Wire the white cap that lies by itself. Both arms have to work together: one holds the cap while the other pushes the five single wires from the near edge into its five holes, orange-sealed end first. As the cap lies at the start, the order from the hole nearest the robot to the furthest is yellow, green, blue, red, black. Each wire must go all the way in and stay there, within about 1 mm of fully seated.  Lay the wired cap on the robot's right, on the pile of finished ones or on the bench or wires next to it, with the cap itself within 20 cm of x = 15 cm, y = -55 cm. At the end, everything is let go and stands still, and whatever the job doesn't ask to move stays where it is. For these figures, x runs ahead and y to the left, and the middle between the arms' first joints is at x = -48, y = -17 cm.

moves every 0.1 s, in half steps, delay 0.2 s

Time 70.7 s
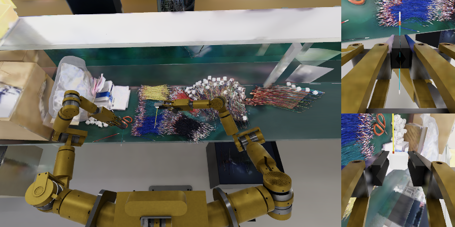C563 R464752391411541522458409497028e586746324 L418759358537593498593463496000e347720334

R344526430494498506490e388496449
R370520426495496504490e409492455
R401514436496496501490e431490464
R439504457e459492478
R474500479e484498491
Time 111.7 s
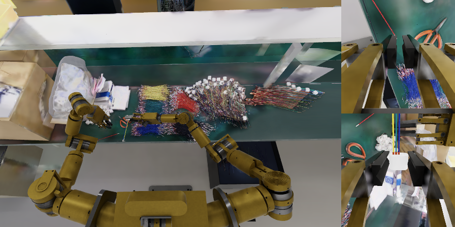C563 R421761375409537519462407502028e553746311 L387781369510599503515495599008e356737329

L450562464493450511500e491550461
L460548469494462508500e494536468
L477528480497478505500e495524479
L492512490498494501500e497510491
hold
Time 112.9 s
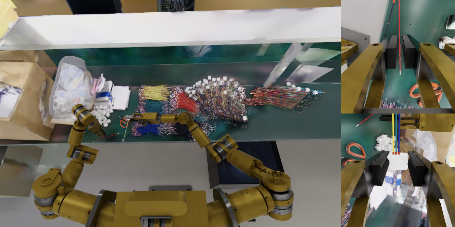C563 R421761375409537519462407502028e553746311 L373799360500600500469500595008e353751318

L491508497
L499502498
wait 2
L501500502
L499502504
L499504504
L499502503
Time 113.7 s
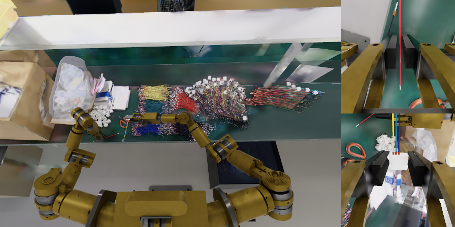C563 R421761375409537519462407502028e553746311 L369805359500600500468500595008e349754314

hold
L498502501
L500506500
L500504500
L500504500
L500504500
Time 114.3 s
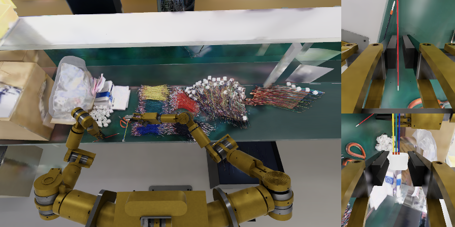C563 R421761375409537519462407502028e553746311 L369806360500600500468500595008e349754314

hold
L500504500
L500504500
hold
L500504500e489498497
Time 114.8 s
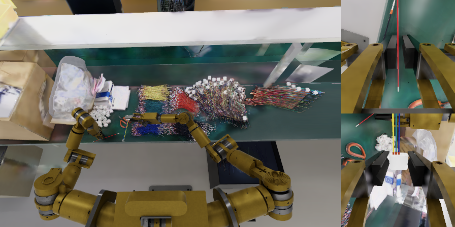C563 R421761375409537519462407502028e553746311 L369806360500600500468500595008e349754313

L498506501e489498497
L496504501
L500500500
hold
L500500500
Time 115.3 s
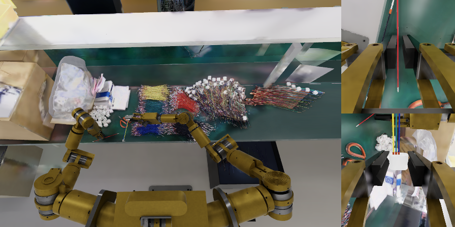C563 R421761375409537519462407502028e553746311 L369807360500600500468500595009e348754313

L499498498
L499496498
hold
L500500500
L500504500
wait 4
L500500500500500500495
L500500500500500500495
L500500500500500500495
hold
hold
hold
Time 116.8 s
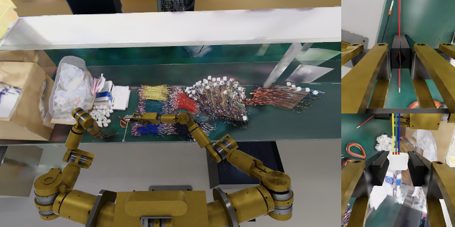C563 R421761375409537519462407502028e553746311 L369807360500600500467500595001e348754313

L500500500500500500508
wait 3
L499496503500500500490
L497492505
L498494507
L498498507
L496498508
L496498508
L498498507
L498498507
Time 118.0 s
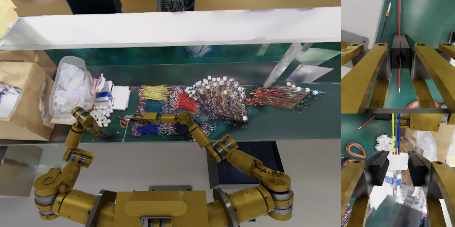C563 R421761375409537519462407502028e553746311 L368806361499600500467500595001e347753314

L499498504
L499500504
L497500505
L497498505
L498498507
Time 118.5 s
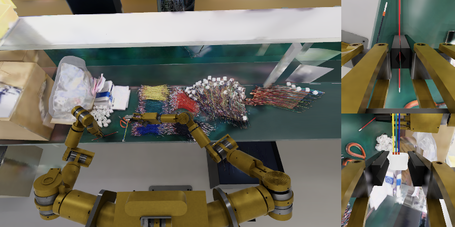C563 R421761375409537519462407502028e553746311 L368806362499600500467500595001e347752315

L500498506
L499498504
L497498505
L497500505
L499500504
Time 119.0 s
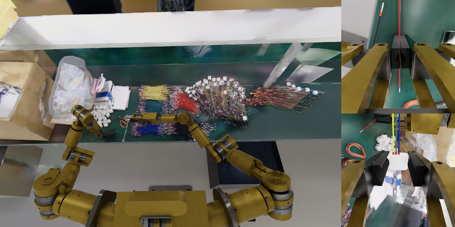C563 R421761375409537519462407502028e553746311 L367806363499600500467500595001e347752315

hold
hold
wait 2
L500500500500500500514
L500500500500500500510
L500500500500500500508
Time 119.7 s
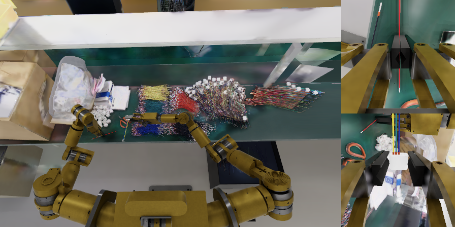C563 R421761375409537519462407502028e553746311 L367806364499600500467500595001e347751316

hold
hold
hold
L500482500
L500464500
L501472504
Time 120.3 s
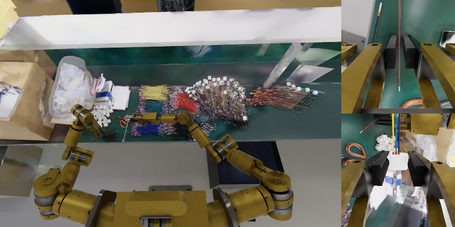C563 R421761375409537519462407502028e553746311 L367806364499600500467500595010e347751316

L501490504
hold
hold
L480508492e483506487
L442522477e454516465
L427524472e446516457
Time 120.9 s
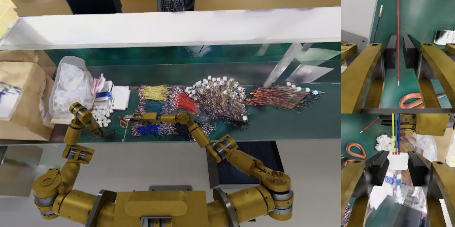C563 R421761375409537519462407502028e553746311 L367801364499600500468500595010e347749317

L456514481e468508475
L487504494
hold
hold
hold
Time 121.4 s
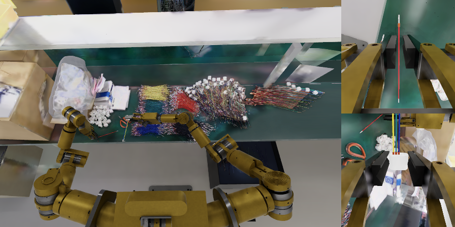C563 R421761375409537519462407502028e553746311 L357804361499600500467500594010e340751312

L500502500
L500504500
L502506499
L502506499
L501506497e485496494
L499504498e484494495
L494504500
L498504501
